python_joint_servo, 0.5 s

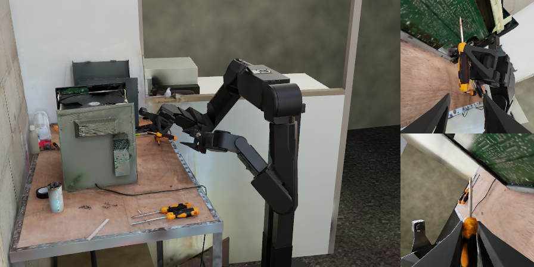R joints -25 30 26 -117 -98 -17 48, 512 -45 141, 31 93 -18, 47 -32 -82, 18. L joints -1 -8 -37 139 55 38 -30, 423 -10 130, 73 -68 -7, -32 -43 84, 43. Torso joints 20. Base. Camera 845 1683 783, -26 -90 -34, -96 28 0
right.servo_j([-0.432, 0.518, 0.460, -2.038, -1.711, -0.302, 0.842])
right.gripper.move(0.018)
left.servo_j([-0.015, -0.141, -0.642, 2.433, 0.960, 0.672, -0.532])
left.gripper.move(0.043)
torso.move(0.020)
base.move(0.000, 0.000, 0.000)

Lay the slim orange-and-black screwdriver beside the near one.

right.servo_j([-0.428, 0.512, 0.460, -2.033, -1.711, -0.298, 0.840])
right.gripper.move(0.000)
left.servo_j([-0.031, -0.122, -0.642, 2.424, 0.950, 0.651, -0.546])
left.gripper.move(0.044)
